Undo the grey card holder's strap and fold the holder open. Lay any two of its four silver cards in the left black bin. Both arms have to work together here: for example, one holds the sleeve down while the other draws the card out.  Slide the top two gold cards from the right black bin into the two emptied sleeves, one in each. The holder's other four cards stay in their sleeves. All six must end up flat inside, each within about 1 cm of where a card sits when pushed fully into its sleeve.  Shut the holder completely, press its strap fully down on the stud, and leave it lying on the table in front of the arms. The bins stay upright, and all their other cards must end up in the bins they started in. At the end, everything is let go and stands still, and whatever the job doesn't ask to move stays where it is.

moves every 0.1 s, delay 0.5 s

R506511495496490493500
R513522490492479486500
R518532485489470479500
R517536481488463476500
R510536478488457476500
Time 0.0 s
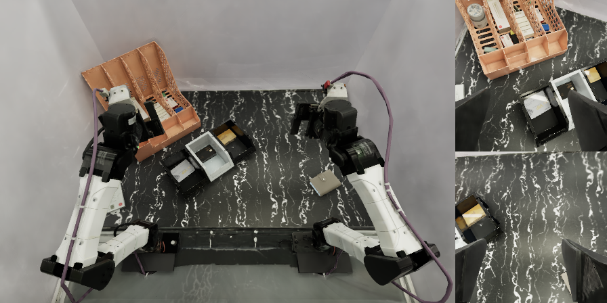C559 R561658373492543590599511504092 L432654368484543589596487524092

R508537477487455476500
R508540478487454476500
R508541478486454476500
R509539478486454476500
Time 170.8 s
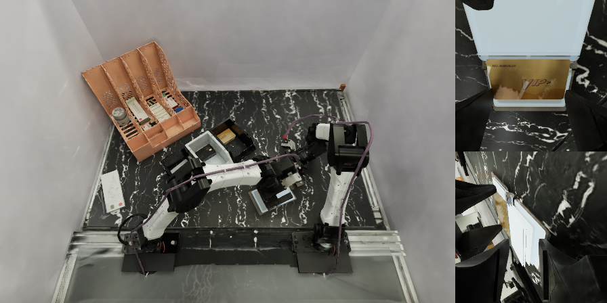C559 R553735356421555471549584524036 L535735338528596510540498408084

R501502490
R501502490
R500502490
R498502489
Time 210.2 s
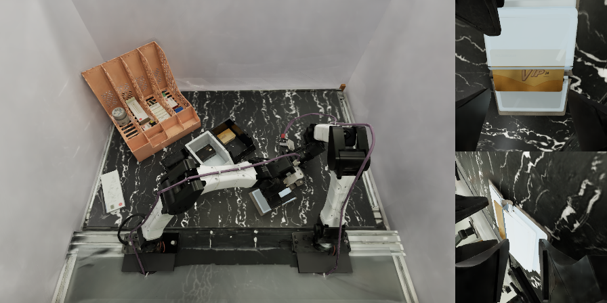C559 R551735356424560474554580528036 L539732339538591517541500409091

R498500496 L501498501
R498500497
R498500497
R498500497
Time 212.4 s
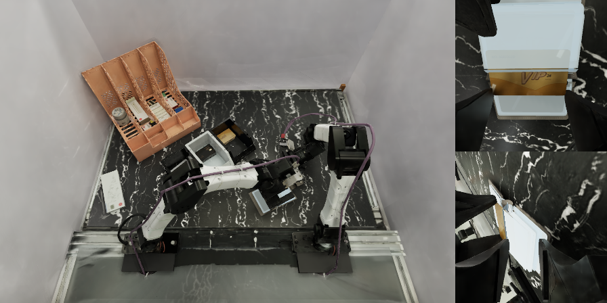C559 R551735356424560474554580528036 L539734339536592516541500409084

R498500497
R498500497
R498500496
R498500497
R498500496
R498500496
R498500497
R498500496
R498500496
R498500496
R498500497
R498500497
R498500496
R498500497
R498500496
R498500497 L503500501
R498501497 L506500502501500498500
R498501497 L509500503
R498501497 L512500504502500497500
R498501497 L512500504502500496500
R498501496 L513500505502500496500
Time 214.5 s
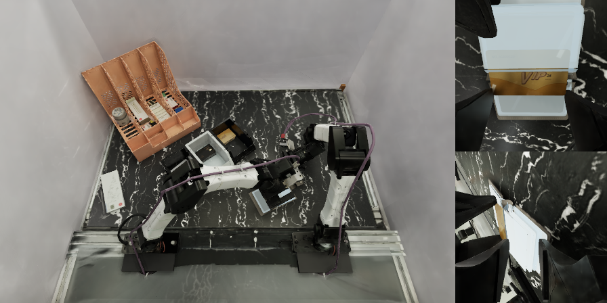C559 R551735356424560474554580528036 L539734339536592516541500409084

R498501496 L515500505502500495500
R498501497 L515500505502500495500
R498501496 L516500506502500495500
R498501496 L517500506503500495500
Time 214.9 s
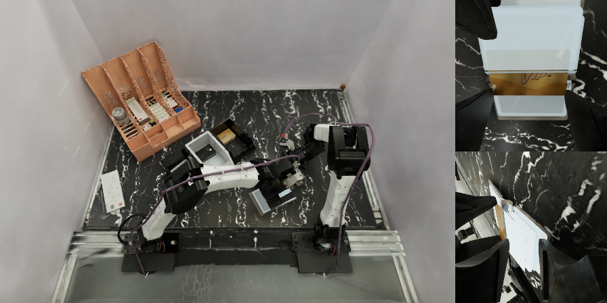C559 R551735356424560474554580528036 L539734340536592516541500409084

R498501497 L517500506503500495500
R498501496 L516500506503500495500
R498501496 L515499505503500495500
R498501497 L515499505503500495500
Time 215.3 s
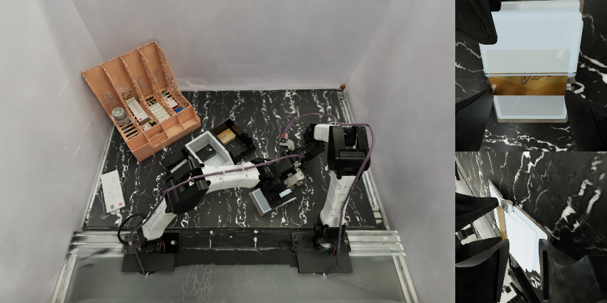C559 R551735356424560474554580528036 L540734340537591516541500409084

R498501496 L515499505503500495500
R498501496 L515499505503500495500
R498501496 L515499505503500495500
R498501496 L514499505503500495500
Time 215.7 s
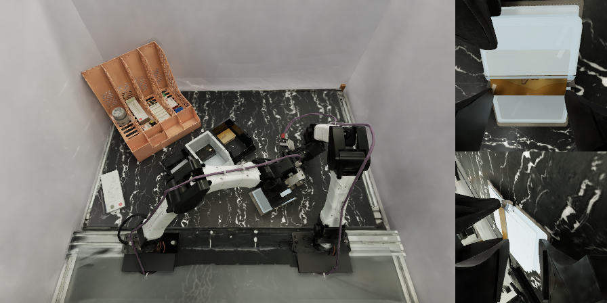C559 R551735356424560474554580528036 L541734340537591516541500409084

R498501496 L514499506503500495500
R498501496 L513498506503500495500
R498501496 L513498506502500494500
R498501496 L512498505502500494500
R498501496 L512498505502500494500
R498501496 L510499504502500496500
